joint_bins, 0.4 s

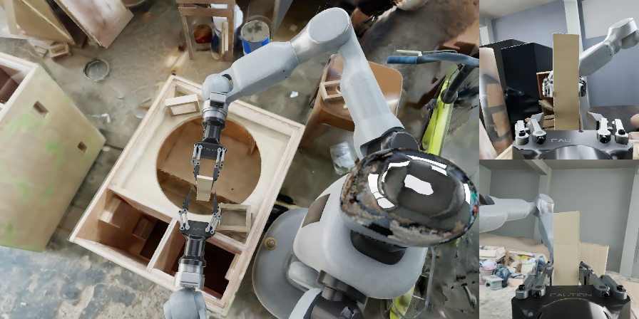R joints -134 -47 86 90 98 31 -68, 390 48 1055, -34 94 0, 93 34 12, 39. L joints 99 17 -42 -123 -78 -35 23, 390 63 1023, 35 -94 0, -93 -35 -12, 66. Camera 198 223 1875, 16 -32 -93, -90 -44 0

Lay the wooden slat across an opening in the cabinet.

128 128 128 128 128 128 128 0 148 126 105 127 132 135 123 164
